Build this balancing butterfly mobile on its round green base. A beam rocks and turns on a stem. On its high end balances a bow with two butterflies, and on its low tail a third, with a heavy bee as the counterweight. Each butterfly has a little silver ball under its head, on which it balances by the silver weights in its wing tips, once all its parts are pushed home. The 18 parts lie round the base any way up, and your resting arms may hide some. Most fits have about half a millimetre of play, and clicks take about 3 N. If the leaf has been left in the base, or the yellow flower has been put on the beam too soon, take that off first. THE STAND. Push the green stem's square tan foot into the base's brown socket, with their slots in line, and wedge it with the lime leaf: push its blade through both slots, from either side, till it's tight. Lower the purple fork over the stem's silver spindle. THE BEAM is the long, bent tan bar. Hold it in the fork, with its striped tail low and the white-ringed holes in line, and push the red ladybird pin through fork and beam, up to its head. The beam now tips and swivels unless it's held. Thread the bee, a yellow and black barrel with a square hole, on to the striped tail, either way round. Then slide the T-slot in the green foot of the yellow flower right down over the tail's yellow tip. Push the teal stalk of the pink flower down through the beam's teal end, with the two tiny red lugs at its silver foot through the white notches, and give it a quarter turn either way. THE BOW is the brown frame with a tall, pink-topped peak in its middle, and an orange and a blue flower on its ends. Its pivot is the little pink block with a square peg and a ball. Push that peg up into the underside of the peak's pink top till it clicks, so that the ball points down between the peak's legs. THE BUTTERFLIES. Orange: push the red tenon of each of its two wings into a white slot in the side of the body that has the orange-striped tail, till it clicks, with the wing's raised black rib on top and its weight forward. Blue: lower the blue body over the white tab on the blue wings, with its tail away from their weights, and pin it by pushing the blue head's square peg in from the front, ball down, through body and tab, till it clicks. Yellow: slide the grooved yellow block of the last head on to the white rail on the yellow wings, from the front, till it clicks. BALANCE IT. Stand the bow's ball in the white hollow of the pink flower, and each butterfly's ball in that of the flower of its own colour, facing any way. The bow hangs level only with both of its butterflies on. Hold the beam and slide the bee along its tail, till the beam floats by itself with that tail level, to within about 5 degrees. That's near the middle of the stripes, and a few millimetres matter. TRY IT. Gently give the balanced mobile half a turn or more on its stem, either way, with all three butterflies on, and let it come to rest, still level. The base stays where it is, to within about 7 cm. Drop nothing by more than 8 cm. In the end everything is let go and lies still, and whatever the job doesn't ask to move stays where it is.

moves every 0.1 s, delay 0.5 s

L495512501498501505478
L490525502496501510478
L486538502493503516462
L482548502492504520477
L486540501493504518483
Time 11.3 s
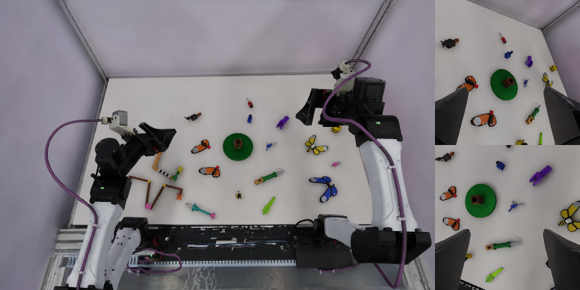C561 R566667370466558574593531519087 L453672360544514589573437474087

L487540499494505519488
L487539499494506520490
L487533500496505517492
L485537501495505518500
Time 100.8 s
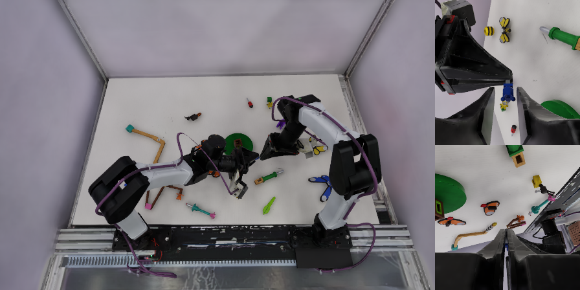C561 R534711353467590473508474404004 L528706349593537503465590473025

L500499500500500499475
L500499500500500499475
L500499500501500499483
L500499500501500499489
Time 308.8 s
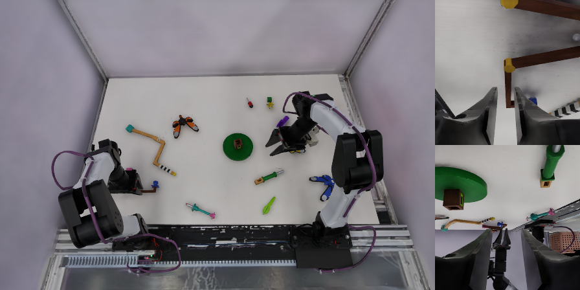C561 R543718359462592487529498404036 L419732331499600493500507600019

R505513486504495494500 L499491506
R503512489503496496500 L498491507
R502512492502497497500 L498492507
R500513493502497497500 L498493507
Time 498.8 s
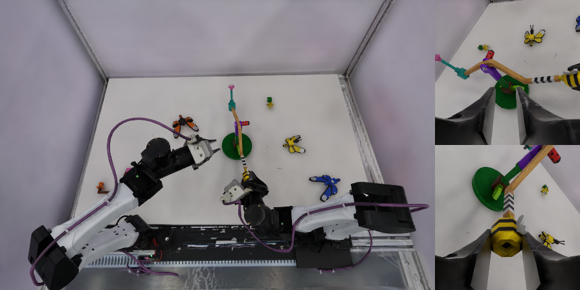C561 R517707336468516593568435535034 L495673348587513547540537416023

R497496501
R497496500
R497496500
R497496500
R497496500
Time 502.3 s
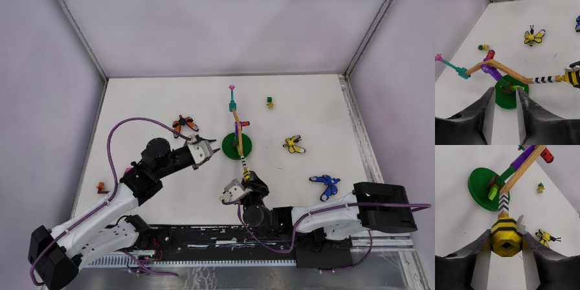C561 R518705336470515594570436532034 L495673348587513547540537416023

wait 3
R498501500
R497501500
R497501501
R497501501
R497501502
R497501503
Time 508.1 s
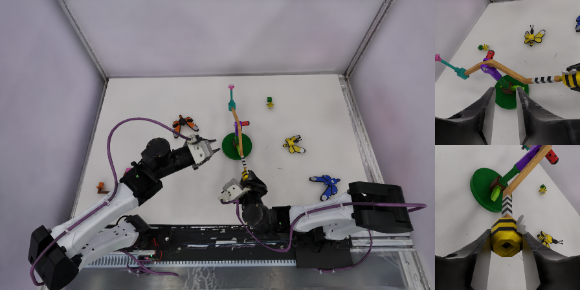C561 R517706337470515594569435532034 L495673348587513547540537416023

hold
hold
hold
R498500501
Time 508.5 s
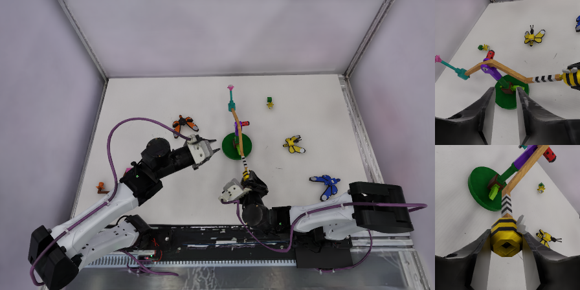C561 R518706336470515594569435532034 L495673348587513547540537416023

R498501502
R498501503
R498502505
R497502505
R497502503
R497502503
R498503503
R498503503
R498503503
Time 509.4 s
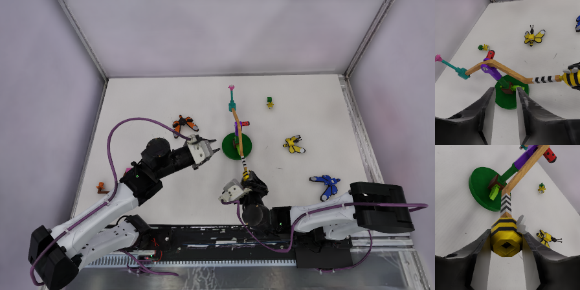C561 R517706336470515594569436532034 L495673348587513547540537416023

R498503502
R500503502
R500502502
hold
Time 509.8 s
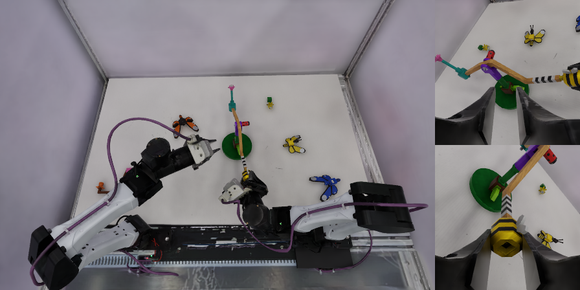C561 R517705337469515594570436533034 L495673348587513547540537416023

hold
hold
hold
hold
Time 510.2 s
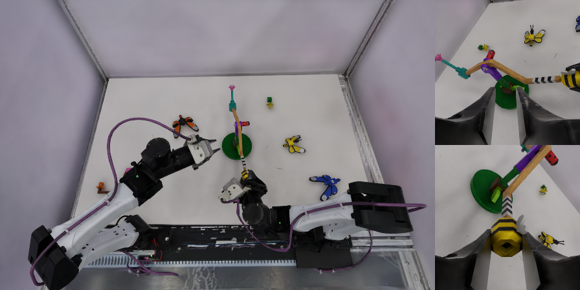C561 R517706337469515594569436533034 L495673348587513547540537416023

R500502502
R500503504
R500504506
R499504508
R499502506
R498501503
hold
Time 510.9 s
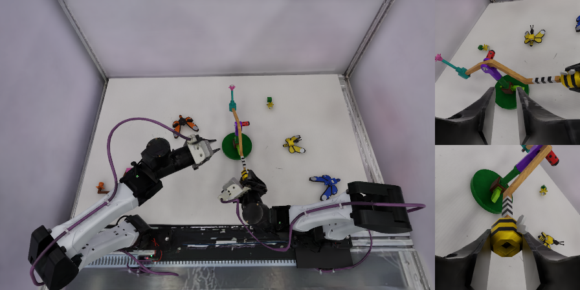C561 R517707338469515594569435533034 L495673348587513547540537416023

hold
hold
hold
hold
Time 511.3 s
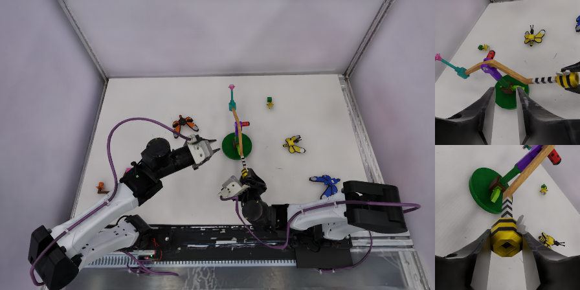C561 R517708340470515594569435533034 L495673348587513547540537416023

R500501502
R499502505
R499503507501500499490
R499503508
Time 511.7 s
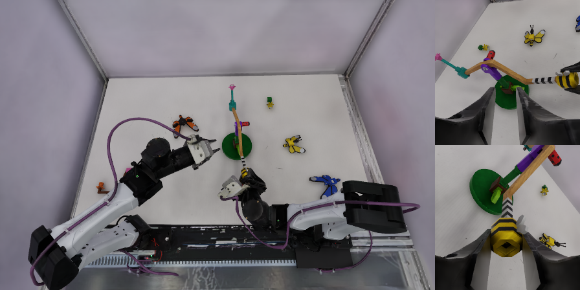C561 R516708340469515594569436533034 L495673348587513547540537416023

R498502508
R498501508502500500490
R498500508
R497501508502501501490
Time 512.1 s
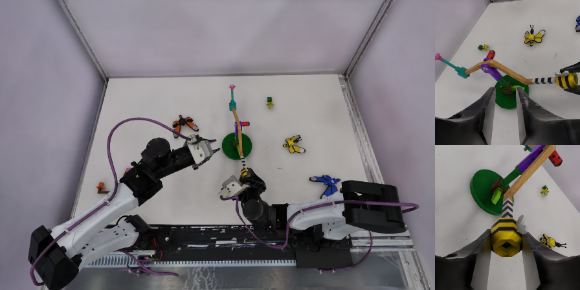C561 R516708341469515594569435533034 L495673348587513547540537416023

R498499506
R498497504
R499497503
R499497502
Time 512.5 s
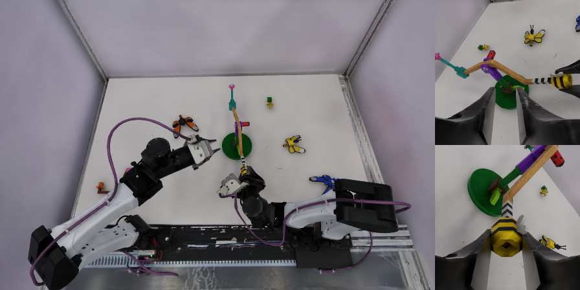C561 R516710343470515594568434532034 L495673348587513547540537416023

R499497502
R499497503
R499497502
R499497502
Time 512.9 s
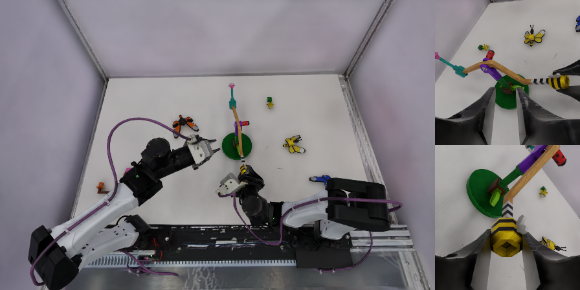C561 R516711344470514595568433531034 L495673348587513547540537416023

R499497501
R499498501
R499498501
R499498501
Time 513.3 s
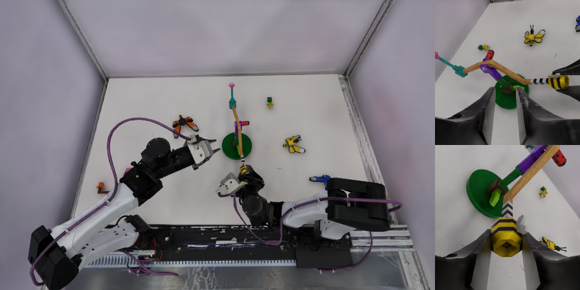C561 R516710344470514594568433531034 L495673348587513547540537416023

hold
R498500498
R498500498
R498500498
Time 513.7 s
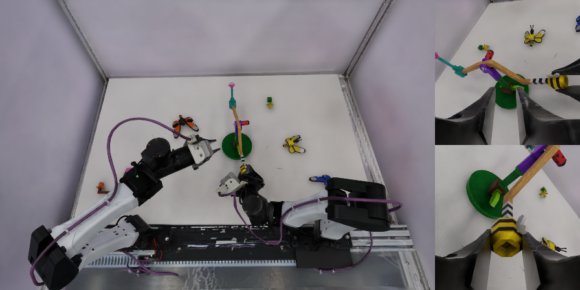C561 R516710344470514595568434531034 L495673348587513547540537416023

R498500499
hold
R499501502
R499502505
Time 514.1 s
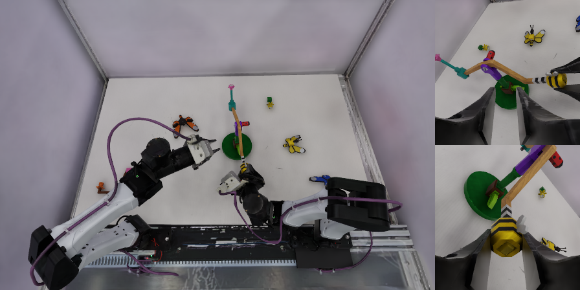C561 R516710345471513595569434530034 L495673348587513547540537416023

R499503508500499499490
R497502509
R497501511
R496500511500498502490
R497500510
R497501510
R498501511500498501490
R498501511
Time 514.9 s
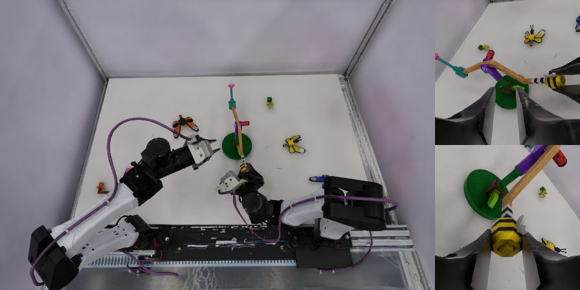C561 R516711346471514595567433530034 L495673348587513547540537416023

R498501508
R499501506
R499500504
R499500504
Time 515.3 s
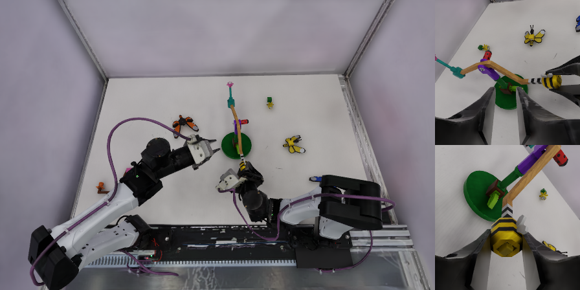C561 R516712348470513595568433531034 L495673348587513547540537416023

R499500504
R499500503
R499500503
R499501502
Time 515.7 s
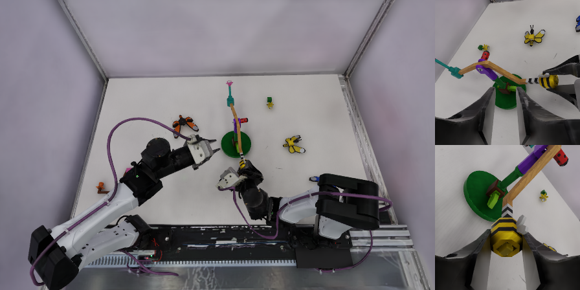C561 R516712349470513594568433531034 L495673348587513547540537416023

hold
R498501500
R498500500
R499499498501499501490
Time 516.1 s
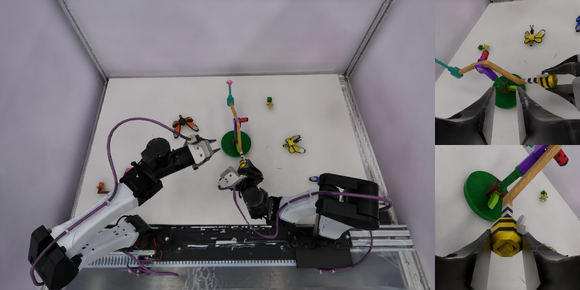C561 R516712350470513594568433531034 L495673348587513547540537416023

R499498496502498501490
R499497495504498501490
R500497493505498501490
R501497493504498501490
R502496494503499501490
R502495494
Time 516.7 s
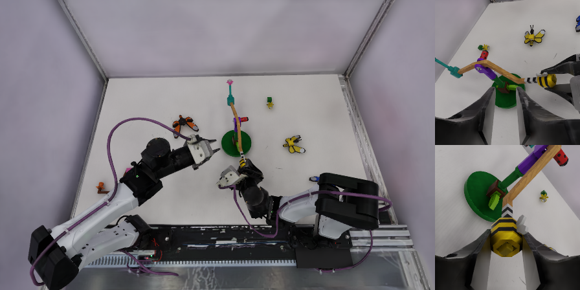C561 R516712350470513594568434531034 L495673348587513547540537416023

R503496494
R503497494
R503498494
R504498495
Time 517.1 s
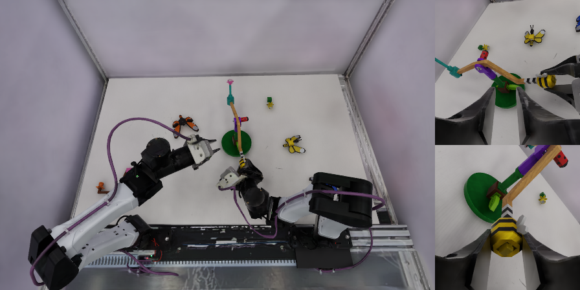C561 R515712351469511594568433530034 L495673348587513547540537416023

R503498496
R503498498
R502497499
R502497499
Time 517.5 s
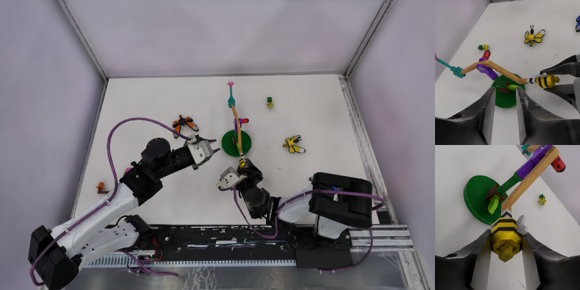C561 R515711350468510594568433530034 L495673348587513547540537416023

R502498500
hold
hold
hold
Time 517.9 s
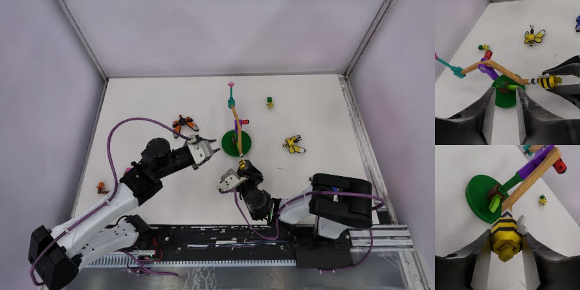C561 R515711349467509594567433530034 L495673348587513547540537416023

R500500503
R500501505
R500502508
R500502510499500500490
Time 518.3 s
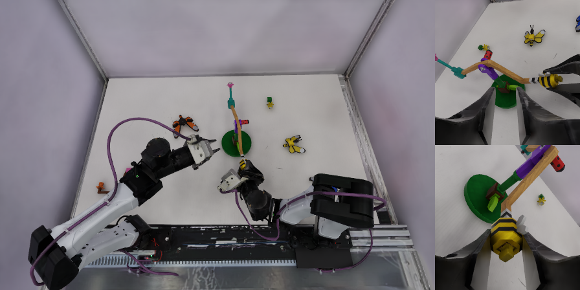C561 R516711349468509594568433530034 L495673348587513547540537416023

R499503511
R499504512
R497503509
R496503507
R496503506
R497503506
R497503506
R497503506
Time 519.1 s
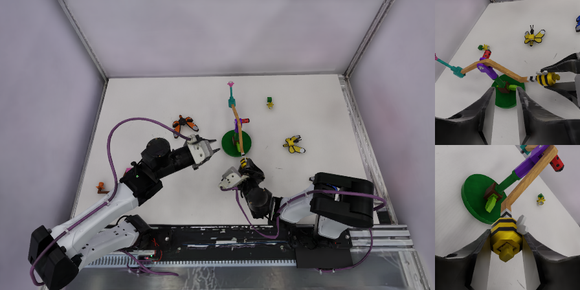C561 R517711351468510594568433530034 L495673348587513547540537416023

R497503505
R496502503
R495500501
R496499500
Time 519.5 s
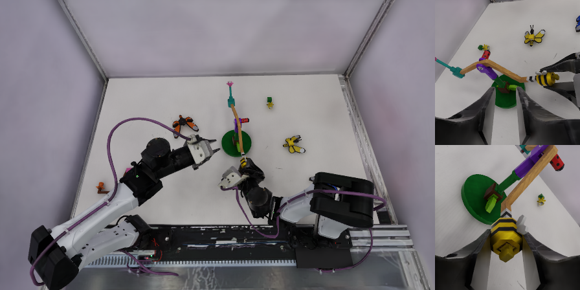C561 R516711351468510594568433530034 L495673348587513547540537416023

R498499500
hold
hold
hold
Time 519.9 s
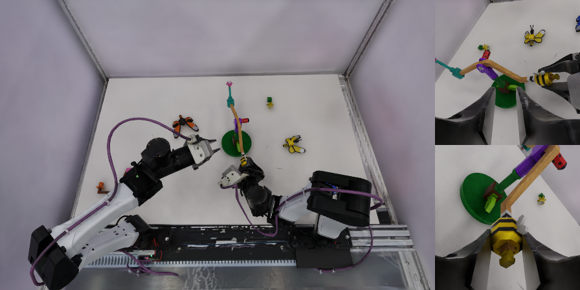C561 R516712352468510594568433530034 L495673348587513547540537416023

L501508513504503501510
L502515526509505502510
L502516526509505502508
L503521528512507502500
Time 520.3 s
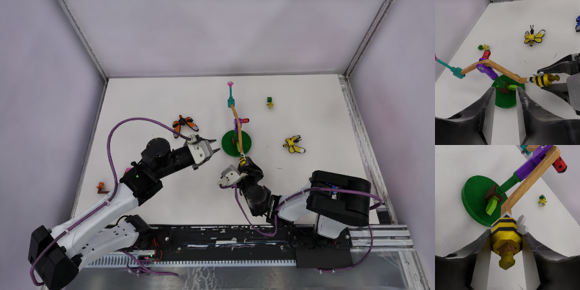C561 R516712353468510594568433530034 L495673348587513547540537416023

L505519525515510501500
L505513531519512500500
L504510523516510500500
L504509522517511500500
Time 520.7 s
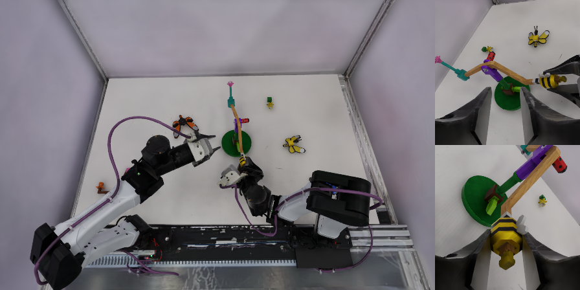C561 R516712353468510594568433530034 L495677354587512548540540417033

L505507522519512500500
L504513531520512500500
L503512524516510501500
L504504525518510500500
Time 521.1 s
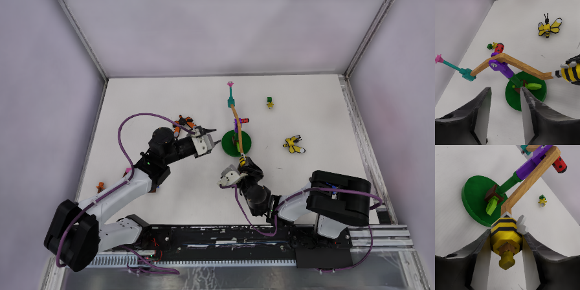C561 R516712353468510594568433530034 L496686365589511543533549419033

L506494528522511499500
L506498536524512499500
L503503528518509500500
L503506526518510501500
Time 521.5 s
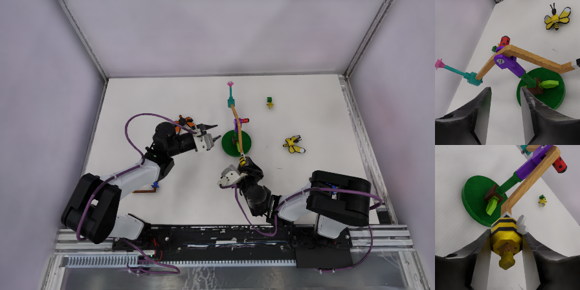C561 R516712353468510594568433530034 L496695373592511538526556422033

L504504527519511500500
L504507536521511501500
L501510528515508501500
L500510522514508502500
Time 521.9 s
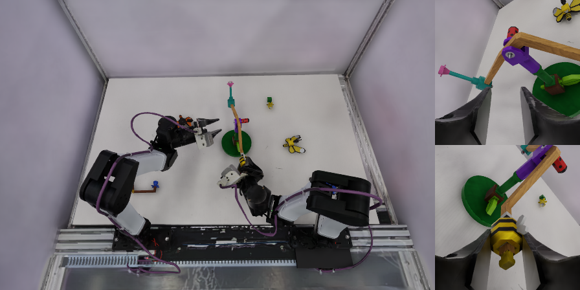C561 R516712353468510594568433530034 L497698383594506532520568429033

L501505518514508501500
L502505521514508501500
L499510519511507501500
L499510514508506502500
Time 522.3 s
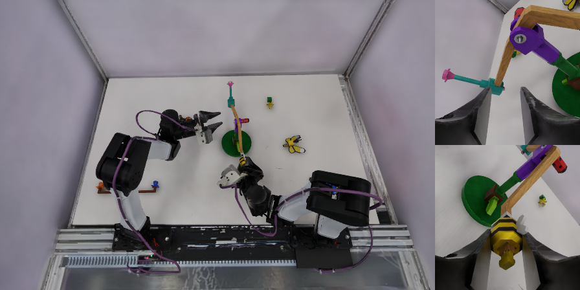C561 R516712353468510594568433530034 L498703393597503526514577438033

L502506510506505501500
L504503507505504501500
L506504506503503501500
L507505504502503501500
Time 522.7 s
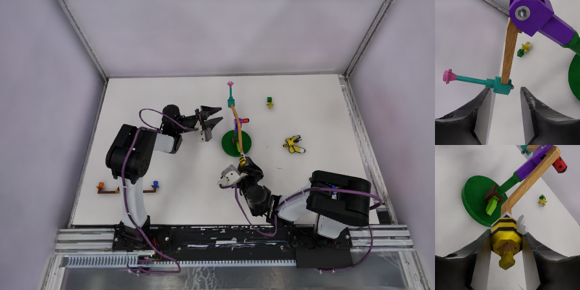C561 R516712353468510594568433530034 L499705399598501521510584447033

L508506504501503501500
L509506504500503501500
L507506502
L506506500498503501500
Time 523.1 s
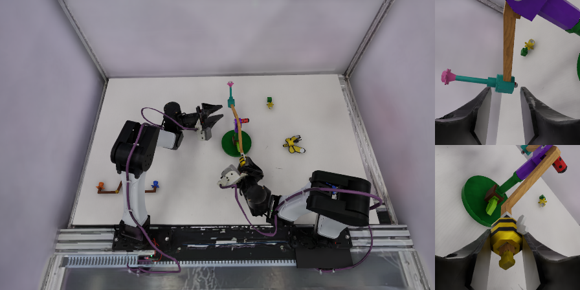C561 R516712353468510594568433530034 L500706402598500518508588452033

L505506498498503501500
L505507498498502501500
L504507497497502501500
L504506497497502501500
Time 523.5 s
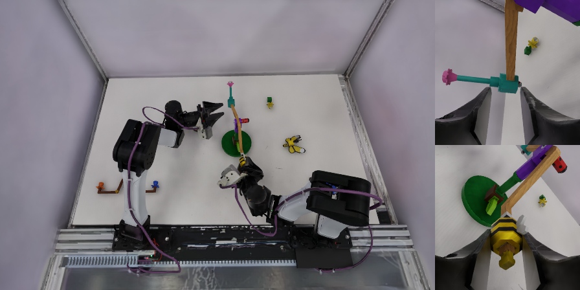C561 R516712353468510594568433530034 L500706404598500518508589455033

L504506498497502501500
L502505499
L501503499
hold
